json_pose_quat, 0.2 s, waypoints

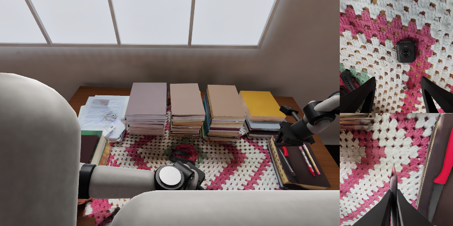R 412 -344 147, 14 23 -96, -3 -97 -24, 7. L 265 1 90, 6 -8 -100, -77 63 -10, 57. Base. Camera 61 61 672, 69 0 -72, 0 -100 0
{"right": {"position": [0.412, -0.344, 0.147], "rotation": [0.118, -0.991, 0.022, -0.067], "gripper": 0.007}, "left": {"position": [0.265, 0.001, 0.090], "rotation": [0.009, -0.425, 0.904, -0.049], "gripper": 0.057}, "base": [0.000, 0.000, 0.000]}

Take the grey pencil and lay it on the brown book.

{"right": {"position": [0.412, -0.360, 0.147], "rotation": [0.097, -0.993, 0.026, -0.069], "gripper": 0.000}, "left": {"position": [0.263, -0.001, 0.088], "rotation": [0.005, -0.434, 0.900, -0.036], "gripper": 0.062}, "base": [0.000, 0.000, -0.001]}
